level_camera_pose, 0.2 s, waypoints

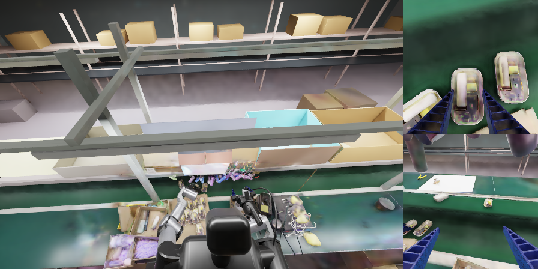R 242 1102 525, -20 26 95, 98 -1 21, 103. L -97 1330 636, 13 81 56, 97 0 -23, 48. Camera 1337, -2 71 70, 100 3 0
R561775381480526595598499521103 L476833409513581556597500477048

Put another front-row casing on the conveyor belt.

L476833409513581556597500477061
